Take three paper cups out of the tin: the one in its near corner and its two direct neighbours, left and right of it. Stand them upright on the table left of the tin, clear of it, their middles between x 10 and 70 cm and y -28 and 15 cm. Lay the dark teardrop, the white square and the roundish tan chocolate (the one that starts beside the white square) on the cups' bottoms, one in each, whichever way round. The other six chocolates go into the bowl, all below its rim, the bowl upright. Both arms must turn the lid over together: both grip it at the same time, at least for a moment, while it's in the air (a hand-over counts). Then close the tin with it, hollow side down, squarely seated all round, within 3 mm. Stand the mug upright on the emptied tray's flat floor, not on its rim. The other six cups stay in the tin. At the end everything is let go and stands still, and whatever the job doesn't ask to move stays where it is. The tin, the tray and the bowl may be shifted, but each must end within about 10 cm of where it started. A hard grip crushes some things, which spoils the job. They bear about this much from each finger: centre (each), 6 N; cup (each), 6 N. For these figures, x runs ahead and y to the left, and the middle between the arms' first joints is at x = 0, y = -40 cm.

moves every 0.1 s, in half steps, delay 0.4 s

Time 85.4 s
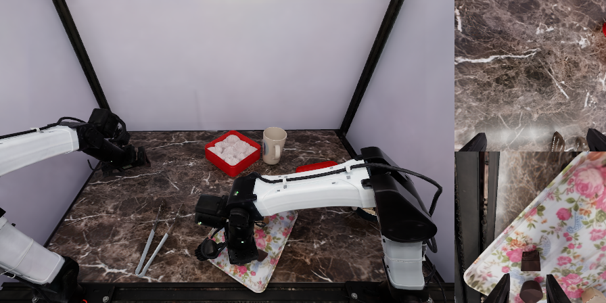C541 R508652320499600500481500598036 L423633387522589540595472510095

R503524503
R506524502
R508524502
R508524500
R508518500
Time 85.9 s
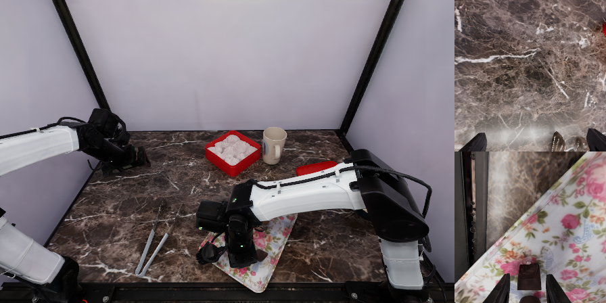C541 R508657321500600499481501598036 L423633387522589540595472510095

R504508501
hold
hold
hold
hold
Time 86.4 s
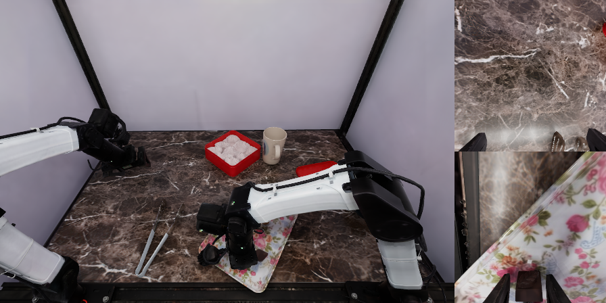C541 R510660321503600499481502598036 L423633387522589540595472510095

R498498499500500500478
R498498499500500500478
R498498499500500500485
R498498499500500500492
R498498499500500500492
R498498499500500500492
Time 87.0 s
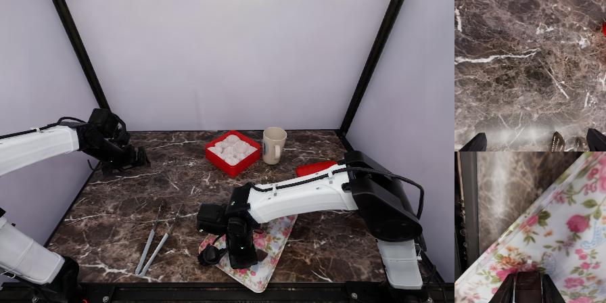C541 R510660321502600499481502598022 L423633387522589540595472510095

R507472496499500496490
R516446495498500493490
R522416509499504496490
R527394523500510500490
R557400559503522505490
R586410589503534509490
R618428607503542509490
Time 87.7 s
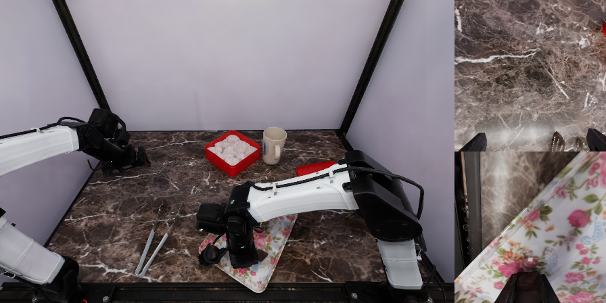C541 R511658321506600498481503598022 L423633387522589540595472510095

R641450608501544502490
R645462601500542500490
R640466595499540498490
R643468585498542499490
R648468578500542500490
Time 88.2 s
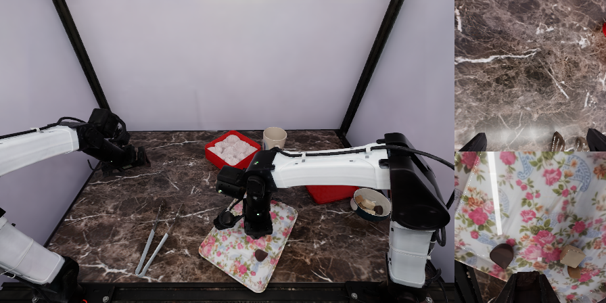C541 R526644339501600499505501600022 L423633387522589540595472510095

R660470559497546497490
R664470546495548494490
R670474527492550491490
R672480511488550490490
R675484488487550488490
